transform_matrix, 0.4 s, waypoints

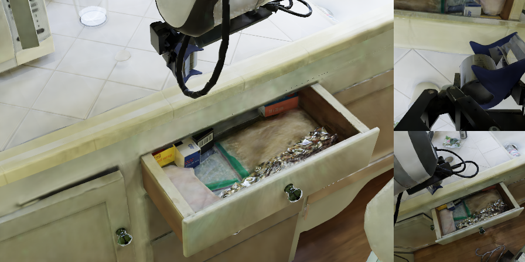R 507 -201 97, 25 -10 -96, 37 93 0, 62. Camera 40 468 757, 37 -57 -73, -84 -55 0
matrix: -0.894 0.373 0.247 0.507 0.358 0.928 -0.103 -0.201 -0.268 -0.004 -0.963 0.097; gripper: 0.062

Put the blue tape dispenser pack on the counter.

matrix: -0.900 0.375 0.223 0.568 0.364 0.927 -0.091 -0.203 -0.241 -0.001 -0.970 0.082; gripper: 0.021
